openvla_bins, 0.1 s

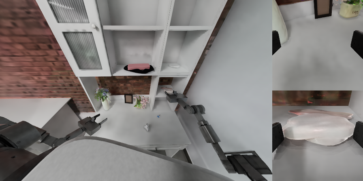R 379 19 858, -9 -42 90, 100 -5 7, 89. L -332 264 748, 46 -21 86, 87 30 -39, 94. Base. Head 14 37. Camera 803, 0 -80 -60

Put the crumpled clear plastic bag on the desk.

128 127 128 129 128 128 226 128 128 128 128 128 128 254 128 128 128 128 128
